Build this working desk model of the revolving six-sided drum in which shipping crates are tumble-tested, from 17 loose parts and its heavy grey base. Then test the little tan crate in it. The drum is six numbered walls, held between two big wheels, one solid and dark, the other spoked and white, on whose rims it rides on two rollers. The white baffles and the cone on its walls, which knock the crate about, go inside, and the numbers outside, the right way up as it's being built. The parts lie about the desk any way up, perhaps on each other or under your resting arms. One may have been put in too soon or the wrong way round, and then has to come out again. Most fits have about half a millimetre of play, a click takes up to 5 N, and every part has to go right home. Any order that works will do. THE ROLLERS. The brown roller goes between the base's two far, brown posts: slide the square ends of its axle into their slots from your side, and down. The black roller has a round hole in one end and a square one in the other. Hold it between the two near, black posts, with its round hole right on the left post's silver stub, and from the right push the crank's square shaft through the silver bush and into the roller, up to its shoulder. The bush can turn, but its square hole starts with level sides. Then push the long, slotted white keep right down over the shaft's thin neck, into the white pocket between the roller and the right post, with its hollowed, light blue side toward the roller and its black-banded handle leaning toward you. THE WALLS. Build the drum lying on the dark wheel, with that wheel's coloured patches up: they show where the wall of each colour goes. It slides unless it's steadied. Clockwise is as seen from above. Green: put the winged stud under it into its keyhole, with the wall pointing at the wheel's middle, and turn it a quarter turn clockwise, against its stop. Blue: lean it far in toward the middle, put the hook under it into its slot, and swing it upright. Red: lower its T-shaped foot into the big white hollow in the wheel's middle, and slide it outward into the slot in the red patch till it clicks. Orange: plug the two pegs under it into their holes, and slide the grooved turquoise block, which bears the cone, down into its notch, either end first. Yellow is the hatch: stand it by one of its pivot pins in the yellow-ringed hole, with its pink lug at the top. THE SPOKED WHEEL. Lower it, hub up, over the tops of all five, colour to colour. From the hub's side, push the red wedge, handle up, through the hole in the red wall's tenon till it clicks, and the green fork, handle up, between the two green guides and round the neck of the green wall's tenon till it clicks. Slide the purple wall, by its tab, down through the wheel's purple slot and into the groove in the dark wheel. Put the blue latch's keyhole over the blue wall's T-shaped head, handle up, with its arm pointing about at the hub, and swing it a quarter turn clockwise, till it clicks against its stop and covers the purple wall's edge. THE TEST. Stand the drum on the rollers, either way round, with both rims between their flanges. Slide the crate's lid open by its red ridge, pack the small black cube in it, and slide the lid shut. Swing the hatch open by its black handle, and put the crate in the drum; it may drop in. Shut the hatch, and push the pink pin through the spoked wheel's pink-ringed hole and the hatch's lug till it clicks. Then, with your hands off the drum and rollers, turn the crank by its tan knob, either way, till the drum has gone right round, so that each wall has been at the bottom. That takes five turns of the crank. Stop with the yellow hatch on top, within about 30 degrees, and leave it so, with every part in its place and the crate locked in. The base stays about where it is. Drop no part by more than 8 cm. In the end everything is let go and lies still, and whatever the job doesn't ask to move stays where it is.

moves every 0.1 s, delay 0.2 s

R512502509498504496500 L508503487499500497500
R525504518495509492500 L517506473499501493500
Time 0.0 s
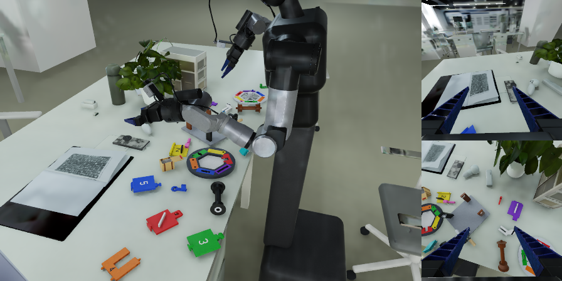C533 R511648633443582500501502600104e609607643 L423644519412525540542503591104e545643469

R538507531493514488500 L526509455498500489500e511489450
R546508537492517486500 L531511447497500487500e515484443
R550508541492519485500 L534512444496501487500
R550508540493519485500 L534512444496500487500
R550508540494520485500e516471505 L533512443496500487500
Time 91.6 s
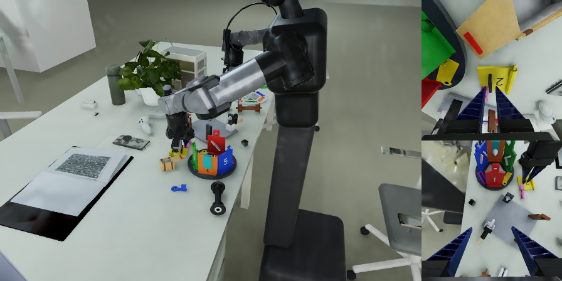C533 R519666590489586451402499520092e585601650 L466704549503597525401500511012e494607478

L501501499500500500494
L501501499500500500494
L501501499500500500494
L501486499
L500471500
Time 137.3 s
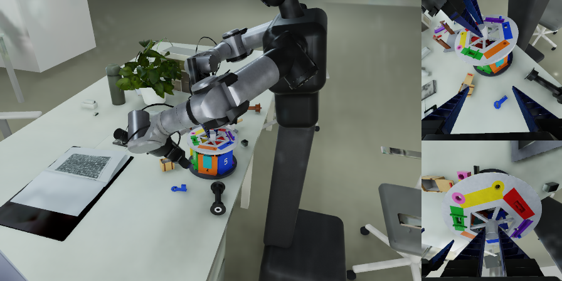C533 R500674525512597478587501550028e524601598 L474677494544569558567518428102e500594443

R500504500e498495500
R499503501
R499501500
hold
hold
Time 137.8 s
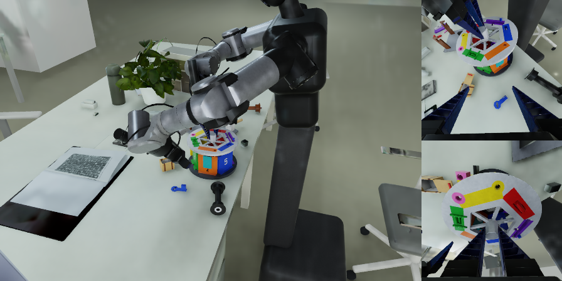C533 R500675525512597478587501550028e524600598 L474677494544569558567518428102e500594443

hold
R500502500
R500504500
R500505500
R500505500
R500505500
R501505500
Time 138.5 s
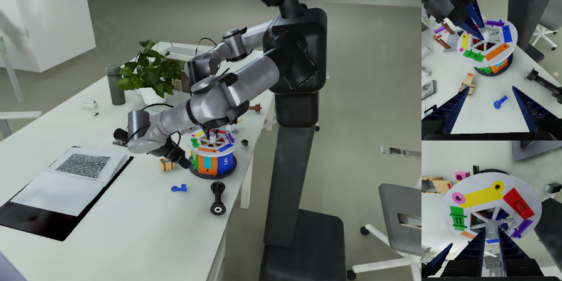C533 R500677524512597478587501550028e524601598 L474677494544569558567518428102e500594443

R501503500
R500503500
R500504500e498495499
R500504500e498495499
R499503502
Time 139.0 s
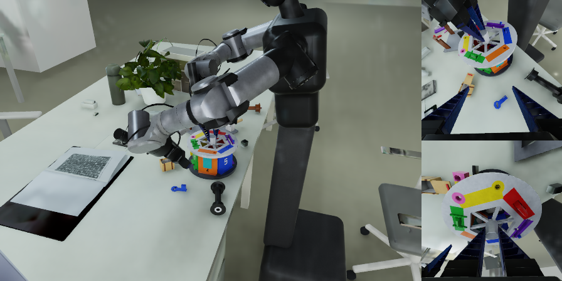C533 R500679524512597477587501550028e524601597 L474677494544569558567518428102e500594443

R500504501
R500504501
R500504501
R500504500
R500503500
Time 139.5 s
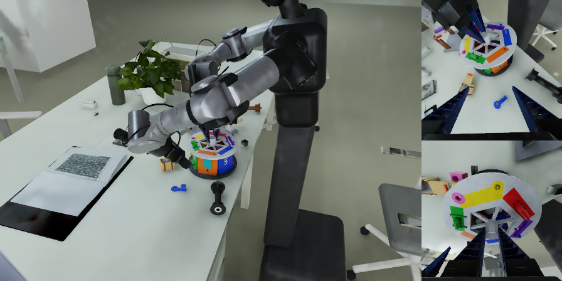C533 R500680524512597478587501550028e524600597 L474677494544569558567518428102e500594443

R500502500
R500502501
R500502501
R500502501
R500502501
R500502501
R500502501
R500502501
R500502501
R500502501
R500502501
R500502501
R500502501500500499515
R500502501500500499515
R500501500500501500511
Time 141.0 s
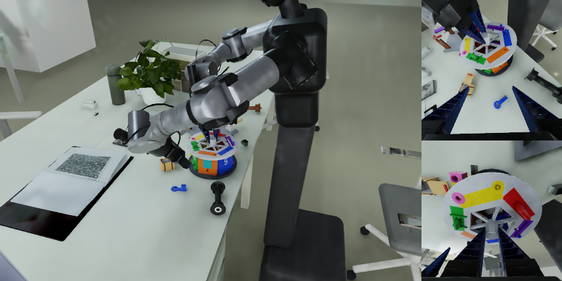C533 R500681524512597477586501550030e524601597 L474677494544569558567518428102e500594443

hold
hold
hold
hold
R499489504
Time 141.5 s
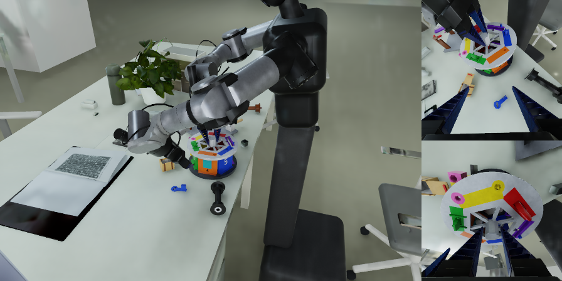C533 R500681524512597477587501550041e524600598 L474677494544569558567518428102e500594443

R497478506
R493466515501506500490
R491462525503512500490
R488478542505522500494
R487496552506529499500
R488508559506532499500
